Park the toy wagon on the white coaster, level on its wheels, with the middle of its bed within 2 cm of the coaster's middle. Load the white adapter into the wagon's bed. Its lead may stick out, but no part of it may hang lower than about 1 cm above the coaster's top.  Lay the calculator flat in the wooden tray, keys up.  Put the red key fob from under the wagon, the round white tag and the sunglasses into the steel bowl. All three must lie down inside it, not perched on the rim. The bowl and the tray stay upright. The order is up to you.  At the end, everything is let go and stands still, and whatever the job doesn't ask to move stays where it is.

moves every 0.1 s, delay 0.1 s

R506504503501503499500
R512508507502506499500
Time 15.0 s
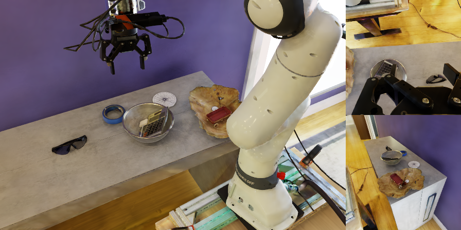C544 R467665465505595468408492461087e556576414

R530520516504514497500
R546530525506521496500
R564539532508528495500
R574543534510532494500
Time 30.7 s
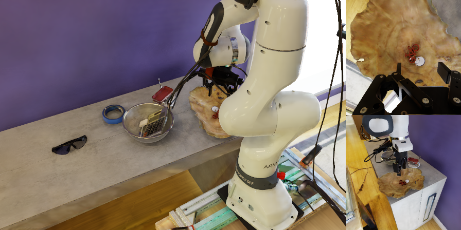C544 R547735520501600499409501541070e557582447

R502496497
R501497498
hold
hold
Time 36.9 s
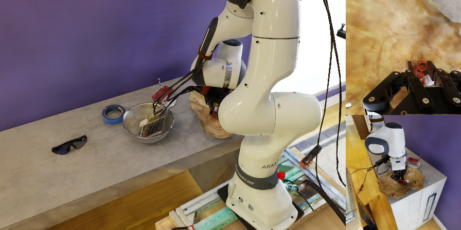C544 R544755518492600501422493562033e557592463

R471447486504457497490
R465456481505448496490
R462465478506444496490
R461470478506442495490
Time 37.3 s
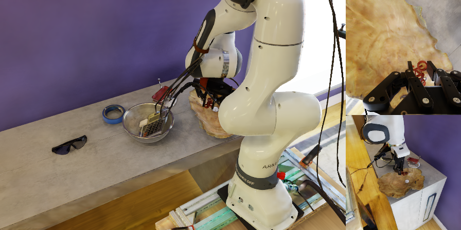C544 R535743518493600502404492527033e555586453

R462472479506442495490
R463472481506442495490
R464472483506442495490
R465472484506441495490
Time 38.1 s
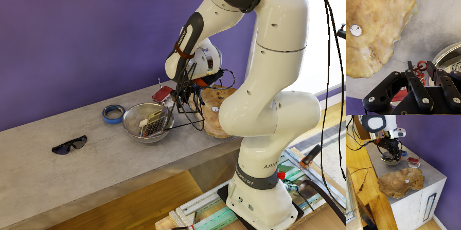C544 R507734510491599507442500418033e550582444

R465478487508441495490
R464480489508441495490
R464483490508441494490
R463486491509441493490
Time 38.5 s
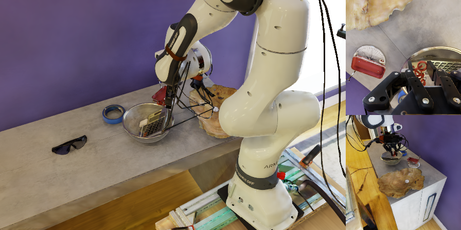C544 R494731506489599508497508400033e548581441

R462490491509442492490
R461494491509442492490
R459499492508442491490
R459502493508442491490
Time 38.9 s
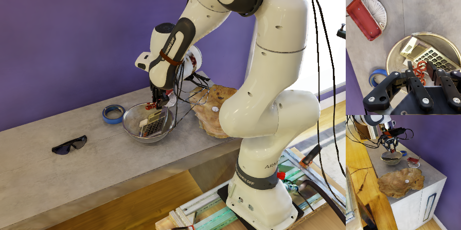C544 R482729502489599511552515416033e545582442

R459504494508444492490
R460506495508446492490
R466506496507453493490
R470505498507459493490
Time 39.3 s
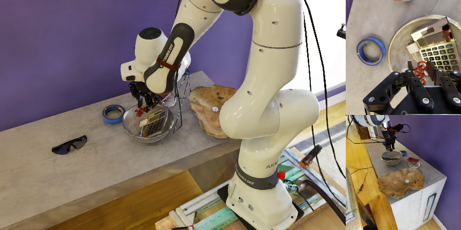C544 R472731500489599512586516451033e543584447

R479503500505470494490
R485500501505478495490
R492498503504486496490
R497496503503491497490
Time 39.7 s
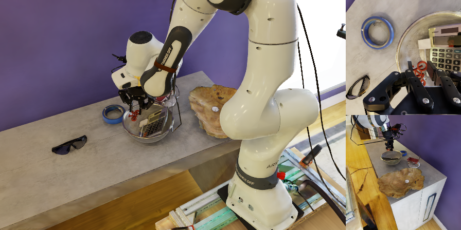C544 R465733498488599512596515478033e541587451

R500495503503495497490
R501495503503496497490
R501494503503497497490
R501494503503497497490
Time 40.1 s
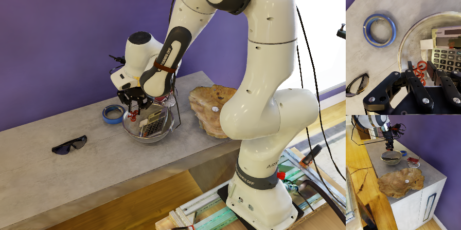C544 R464734499488599512597514482033e540588452

R501495502502498498490
R502495502
R503496501
R503496501
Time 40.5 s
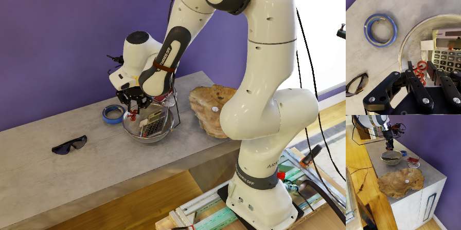C544 R464733499489599513598513484033e540588452

R503497501
R503498500
R503499499
R503500499
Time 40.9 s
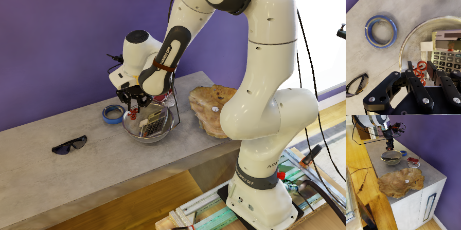C544 R464732500489598514598513484033e540587451

R502501498
R502501498
hold
hold
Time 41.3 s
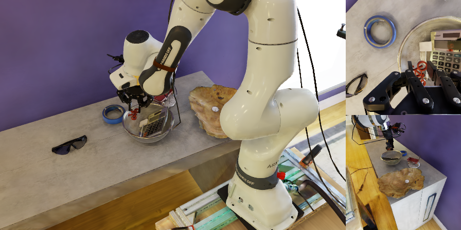C544 R465732499490599514598512484033e540587451

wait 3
R499504500
R499509499
R498518498
R497526497
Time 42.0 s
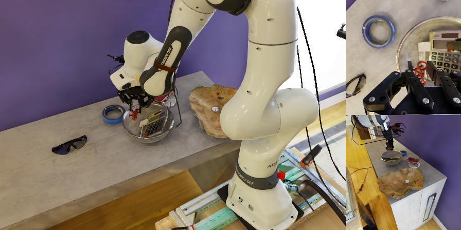C544 R466733499491599514598512485033e540587451

R495533497
R493538496
R492539498
R490539500
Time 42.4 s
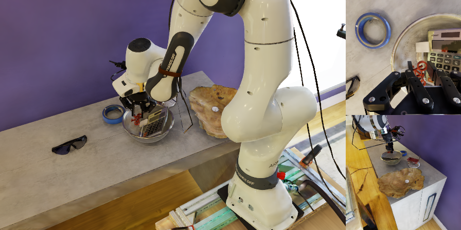C544 R467740498491598515598511485033e537590454

R489535502
R489532503
R489526503
R490521502
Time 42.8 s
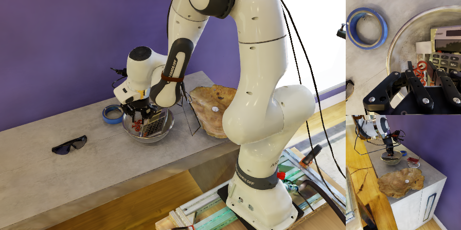C544 R467746498491598515598511485033e533594457

R491516502
R491513501
R492511501
R492510501
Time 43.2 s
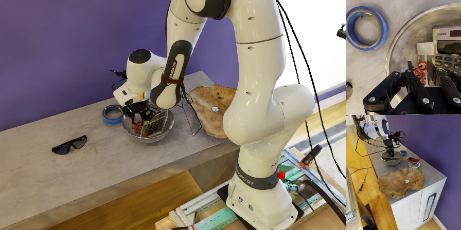C544 R466749498491598515598511485033e531595459

R493510501
R493510500
R494510500
R495508500
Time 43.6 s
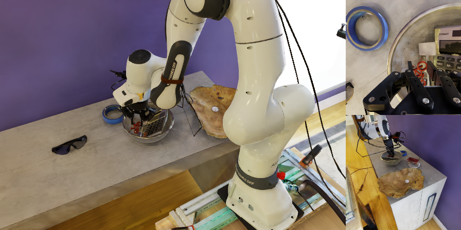C544 R466750498490598514598512484033e531596460

R497505501
R499501501
hold
R501497500
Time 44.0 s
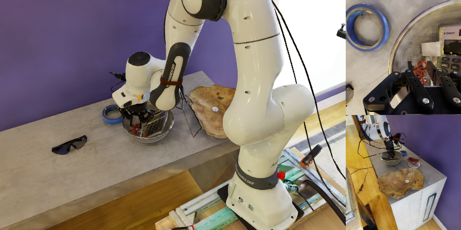C544 R464752499489599513598513484033e530598461

R501497499
R501497499
R502497499
R502497499
R502497499
R502497499
R502497499
R502498499
R502498499
R502499498
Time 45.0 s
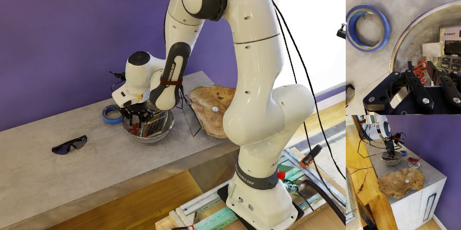C544 R464751499489598514598513484033e530598461

R502500498
hold
hold
hold
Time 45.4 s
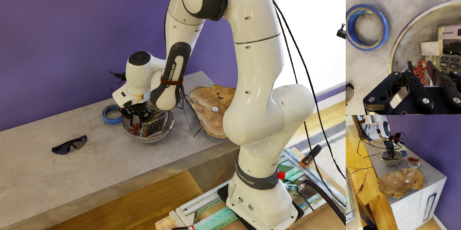C544 R465751498489598514598513484033e530598461

hold
hold
R500500501501500500514
R500499501501500500506
R499499501500500500506
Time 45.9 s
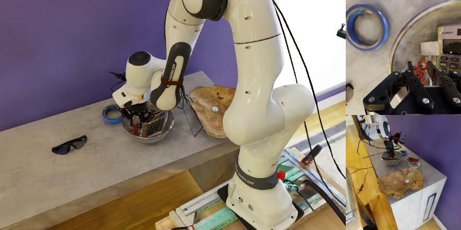C544 R465751498490598514598512484039e530597461

R499498501
R500492500
R500486499
R505471499
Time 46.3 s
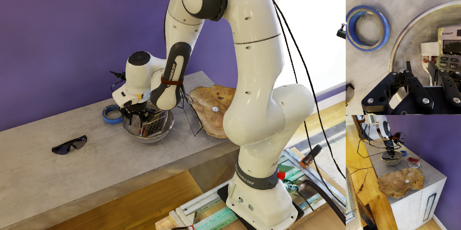C544 R464750499489598515598513484038e531597460

R511458499
R528453504499504498500
R543452508498509497500
R563462515496517497500
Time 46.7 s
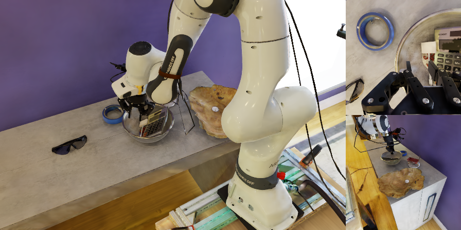C544 R466740500488598514597515480038e537591456

R576473520495522497500
R586482524494525498500
R589488525493527498500
R588492526493527499500
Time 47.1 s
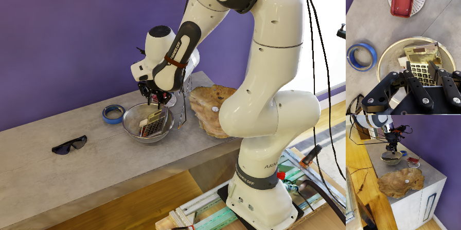C544 R486732507493599512589512457038e547584447

R585493526493527499500
R583495527493527499500
R582497528493527499500
R579500528493527499500
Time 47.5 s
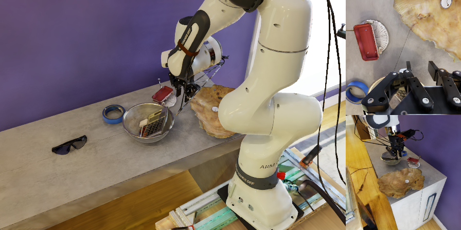C544 R513731516497600508572508431038e553581444

R576502528493526499500
R563503526494522500500
R551505524495520500500
R532506518495515501500
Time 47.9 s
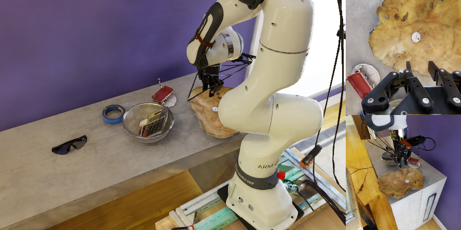C544 R538730524501600505552504415038e558581445

R519508514495511501500
R507508510496506502500
R501507507496503502500
R498506505497502502500
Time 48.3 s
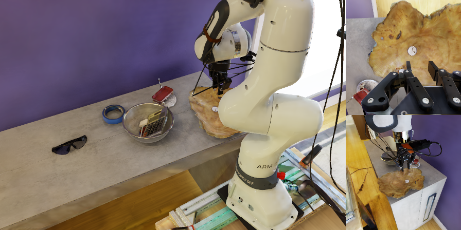C544 R545731527501600503543502410038e560582446

R498505504497501502500
R498505504497501502500
R498505504497501502500
R498505504497500501500
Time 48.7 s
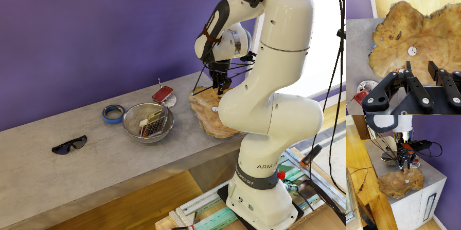C544 R545731527501600502542502409038e560582447

R497504503
R497503502
R498501501
hold
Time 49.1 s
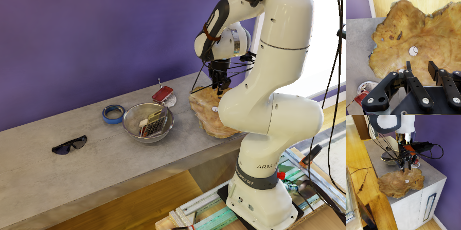C544 R545733528500600500541500409038e561583450

hold
R501498499
R501498499
R501498499
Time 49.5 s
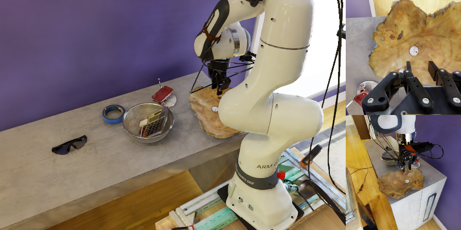C544 R545733529500600500542500409038e561584450

R501498498
R501498499
R501498499
R501498498
R501498499
R501498498
R501498498
R500499498
hold
R500500498
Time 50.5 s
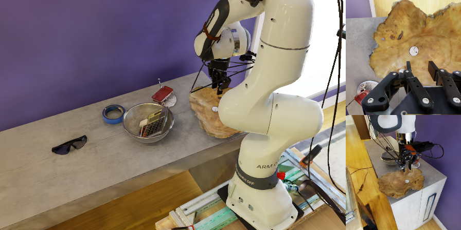C544 R545732529500600500542500409038e561583449

hold
hold
hold
hold
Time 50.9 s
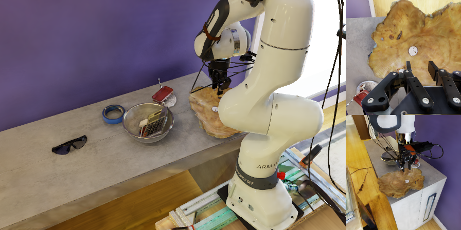C544 R545732528500600500542500409038e561583449

hold
R500510500500500505500
R500520500500500510500
R501534501500500517500
R502545503501500521500
R502543505501500518500
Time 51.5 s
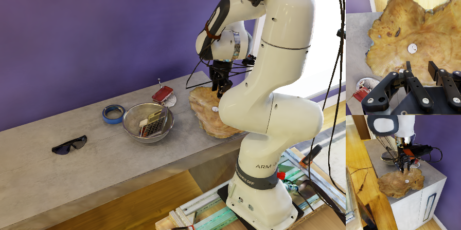C544 R545735526491600499542503409038e564584451

R501543506501500515500
R496539508501499513500
R493531511501499511500
R491527513501500508500
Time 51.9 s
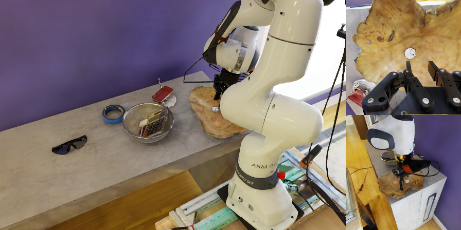C544 R547746524477597498542508410038e572590459

R491524513501501505500
R491519512502501503500
R491518511502500502500
R492517511
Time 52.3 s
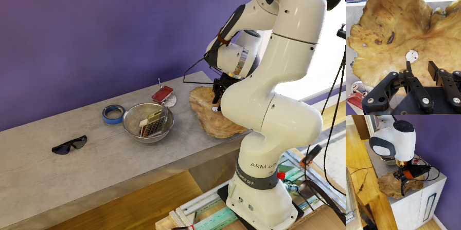C544 R546750525473596498541509409038e577594463

R492517510
R493516510
R495517510
R497519510
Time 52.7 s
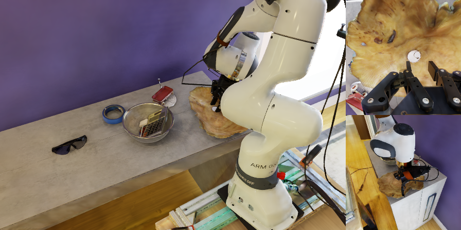C544 R544752525472596498541510410038e578596465

R499517510
R500515509
R500513509
R501511509
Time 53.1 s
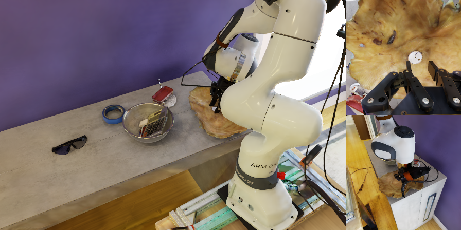C544 R543754525471596498541510409038e578597467

R501510509
R501510509
R500509507
R499508505
